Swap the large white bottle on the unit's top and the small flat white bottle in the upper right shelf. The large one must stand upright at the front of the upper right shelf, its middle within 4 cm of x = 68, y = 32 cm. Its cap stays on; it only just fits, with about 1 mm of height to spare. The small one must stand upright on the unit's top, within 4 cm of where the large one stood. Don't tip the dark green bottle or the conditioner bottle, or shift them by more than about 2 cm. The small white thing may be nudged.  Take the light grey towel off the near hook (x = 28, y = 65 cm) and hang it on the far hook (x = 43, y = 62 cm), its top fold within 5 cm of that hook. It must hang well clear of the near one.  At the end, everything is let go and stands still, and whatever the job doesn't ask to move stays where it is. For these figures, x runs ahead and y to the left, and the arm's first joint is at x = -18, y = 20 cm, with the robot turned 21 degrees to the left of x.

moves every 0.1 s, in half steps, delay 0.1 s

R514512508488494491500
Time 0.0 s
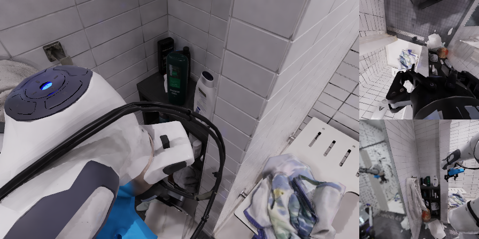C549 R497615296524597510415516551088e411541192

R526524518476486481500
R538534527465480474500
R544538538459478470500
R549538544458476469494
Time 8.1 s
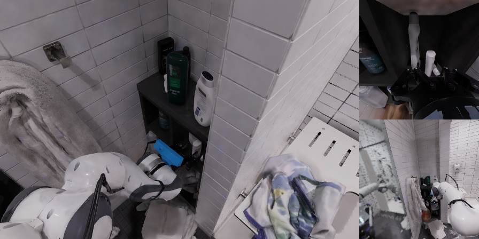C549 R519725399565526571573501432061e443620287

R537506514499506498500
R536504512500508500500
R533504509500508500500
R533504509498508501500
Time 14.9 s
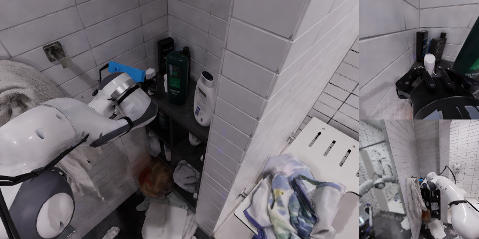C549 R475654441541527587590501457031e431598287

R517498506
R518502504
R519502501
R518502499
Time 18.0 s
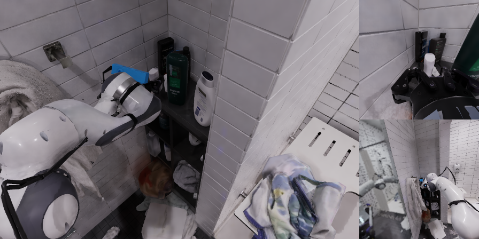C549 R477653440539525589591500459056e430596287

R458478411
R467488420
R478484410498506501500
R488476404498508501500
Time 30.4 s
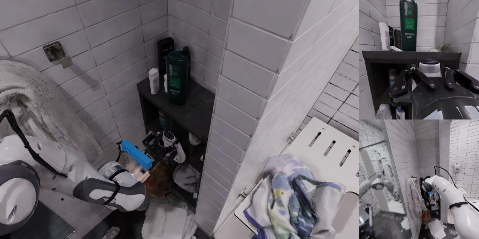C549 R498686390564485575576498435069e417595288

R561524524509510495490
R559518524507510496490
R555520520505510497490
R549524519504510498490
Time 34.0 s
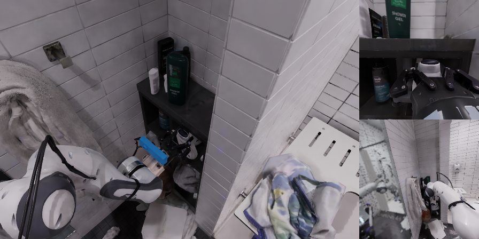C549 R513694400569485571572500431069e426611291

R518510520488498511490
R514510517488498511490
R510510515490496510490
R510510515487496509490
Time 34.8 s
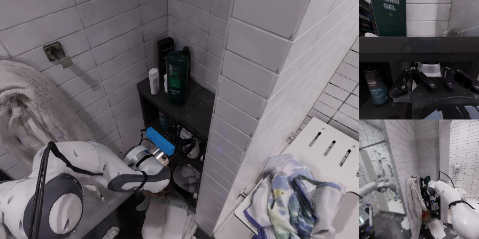C549 R518694405570496571571500430069e430611290

R502510508490494508490
R498508505490494508490
R495508503492494507490
R495508503491494505490
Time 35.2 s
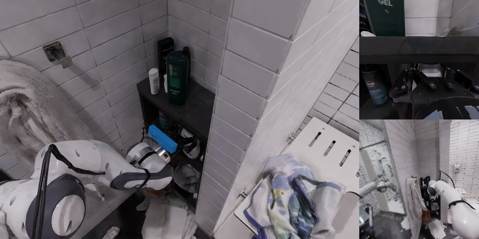C549 R519695405571500571571501429069e431610290

R494508501493494504490
R494508501493494504490
R496508500495496503490
R496506497
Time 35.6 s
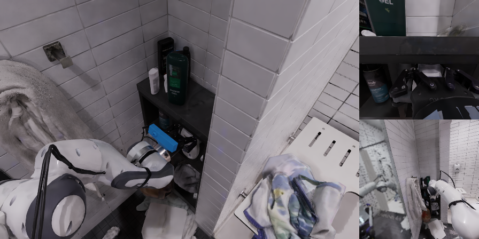C549 R519695406569502572572500431069e432609289

R496506497
R496506497
R496506497
R496506497
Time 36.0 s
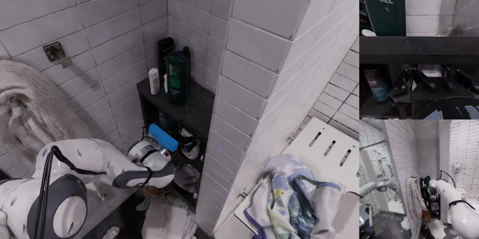C549 R519695406569503572572500431069e433609289

R496506497500500500516
R496506497500500500516
R498506496500500500516
R498504496500500500511
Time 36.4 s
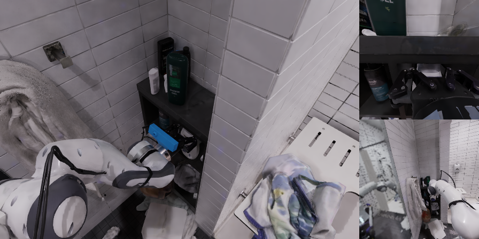C549 R518696406569504572572500431085e433609289

R502494499
R504490503
R504488503
R504488503
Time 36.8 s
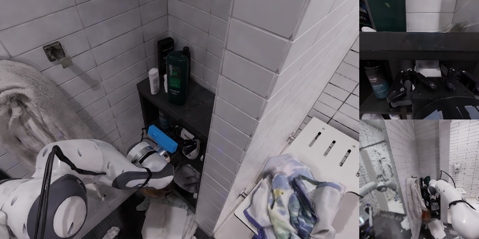C549 R518697405569504572572500431085e432609289

R504490503
R504492503
R501496502
R479498482
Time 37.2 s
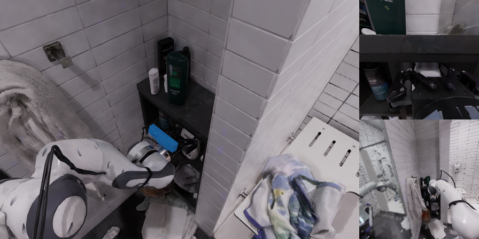C549 R519695405569503572572500431085e432608289

R458498461
R438498441
R426496429
R423486426
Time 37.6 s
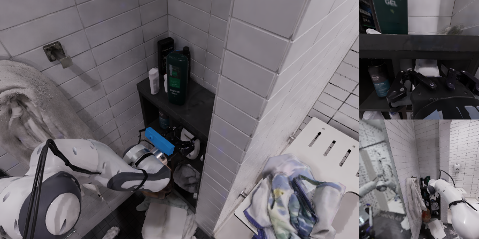C549 R513696401569502572573499431085e428604289

R425480427
R426458452497496506500
R425440475493492508500
R422416508491486509493
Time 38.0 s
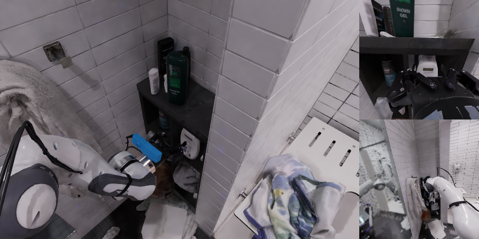C549 R501693395567503574574498433085e422594287

R421404527488482511493
R421400539486482512489
R424400544485482510495
R421402548484482509492
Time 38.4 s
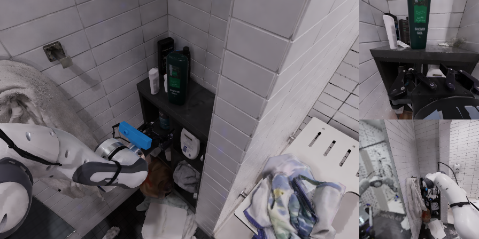C549 R489678402559510580581500441073e418582282

R420406549484480509495
R420406553484480509491
R418406559484478509495
R419406565486478508491
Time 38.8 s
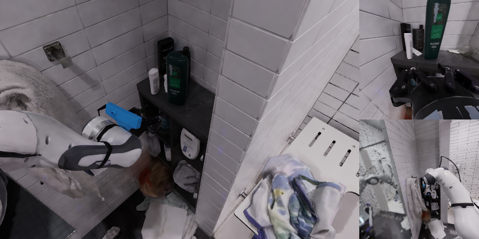C549 R477663409549519585586500450064e417573277

R417406569486478508500
R442436552489484506500
R465466535494490501500
R486492519
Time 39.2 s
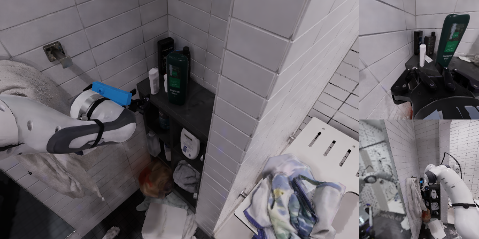C549 R467650416541525588590501457060e417569274

R493508513
R495510512
R495510512
R497508511
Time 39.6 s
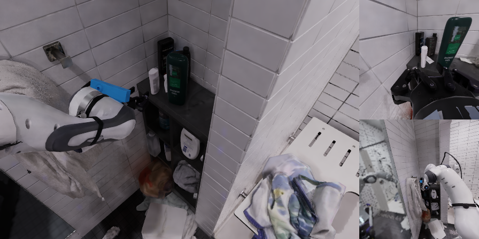C549 R466651416541525588591500458060e417569274

R500506512
R501502511
R504502507
R504500503
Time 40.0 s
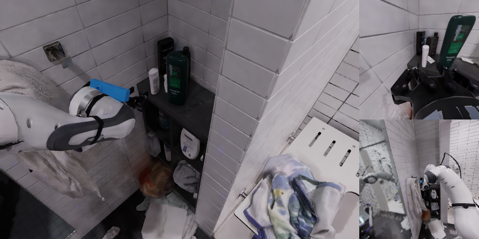C549 R466652417540526588591500458060e417570274

hold
hold
hold
hold
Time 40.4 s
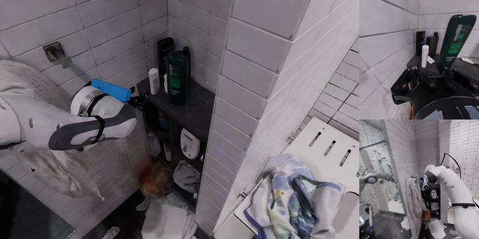C549 R466652418540526588591500458060e418571275

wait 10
R511502524
R525506550
R536512574
R543520590
R533528576
R527530574
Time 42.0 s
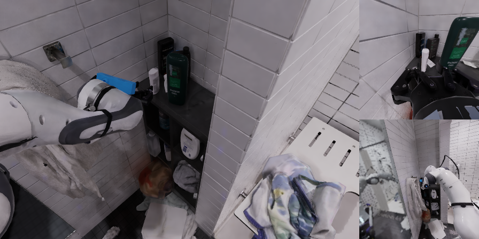C549 R472650425540526588591499459060e421577279

R522528570
R516522562
R516518558
R515516551
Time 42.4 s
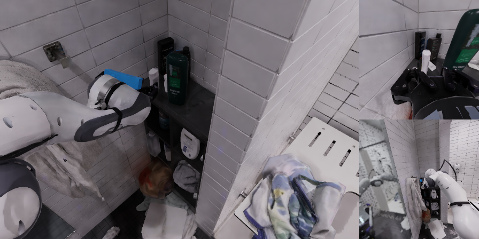C549 R475652432540526588591499459060e424586284

R512516546
R509516541
R504514532
R503514530
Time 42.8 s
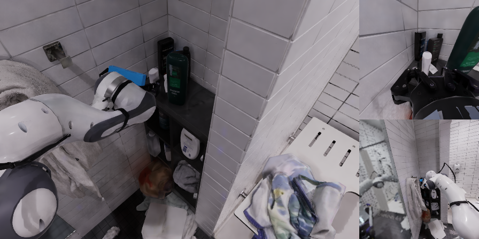C549 R477653437540526588591499459060e427592286

R502512529
R503512530
R504514532
R501514527
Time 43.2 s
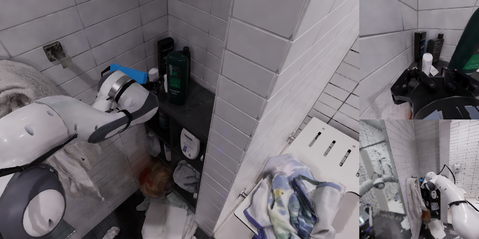C549 R478653439541526588591499458060e428596287

R498516522
R495514516
R492512514
R492512511
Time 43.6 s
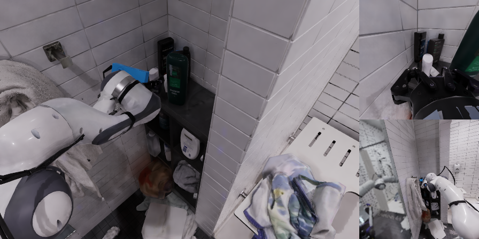C549 R479653440541526588591499458060e430600288

R492512511
R494512510
R495510507501502502460
R496506505501500502460
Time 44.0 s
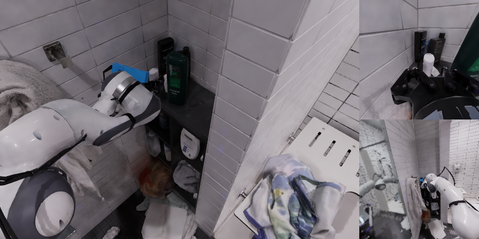C549 R478654441541526588591500458059e430601288

R496500502500500500460
R497496499500500500460
R499494498500500500469
R499494498500502500469
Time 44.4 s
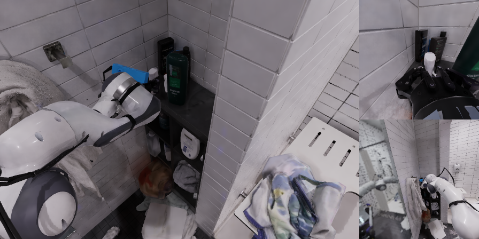C549 R478655442540526588591500458031e430603289

R499496498501502502469
R501496497
hold
R503498496
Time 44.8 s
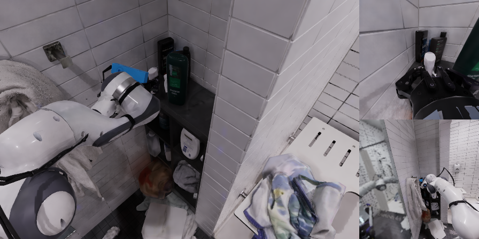C549 R478655442541526588591500458031e430603289

R503498496
R503498496
R503498496
R503498496
R503498496
R503498496
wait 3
